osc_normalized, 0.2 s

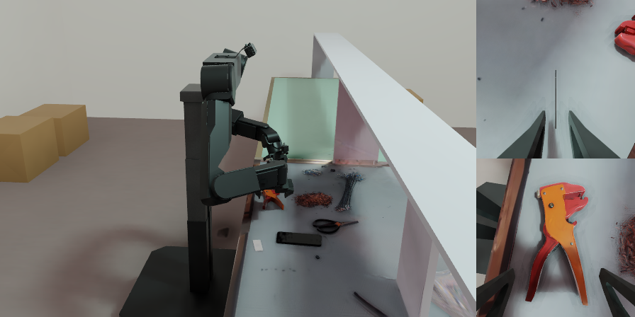R 309 -89 46, -8 49 -87, 99 17 0, 99. L 340 180 33, 33 -47 -82, -83 -56 -1, 27. Base. Camera 339 -1732 798, -9 93 -34, 99 10 0

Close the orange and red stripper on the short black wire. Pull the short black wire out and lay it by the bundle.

[0.000, 0.003, -0.043, 0.002, -0.007, 0.001, -0.99, 0.004, -0.025, -0.005, -0.010, -0.002, 0.013, 0.46, 0.000, 0.000, 0.000]
